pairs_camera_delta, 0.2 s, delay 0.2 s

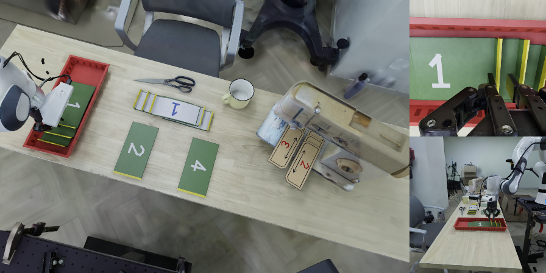R -520 -52 888, -6 33 94, -21 92 -34, 22. Camera 910, 6 -33 -94

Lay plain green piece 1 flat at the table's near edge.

position x=+0 y=+4 z=+17 rotation rx=+0.2 ry=-0.2 rz=-0.1 grip=+1
